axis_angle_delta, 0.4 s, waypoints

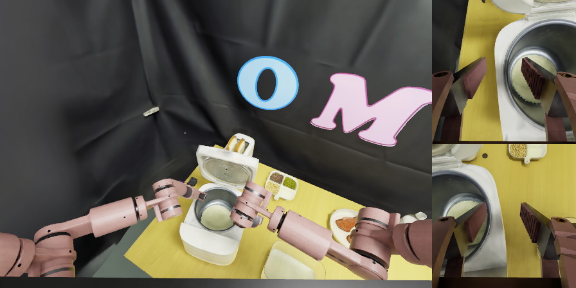R 432 -128 211, 46 -20 -86, -43 -90 -2, 48. L 531 80 197, 45 -21 -87, -42 -91 0, 49. Base. Camera 60 -1 975, 70 0 -71, 1 -100 0

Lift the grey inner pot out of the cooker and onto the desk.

right position: 0.0 0.0 0.0; rotation: 0.41 -0.69 -0.60 0.1; gripper: 5.0
left position: 0.0 0.0 0.0; gripper: 5.0
base: 0.0 0.0 -2.1
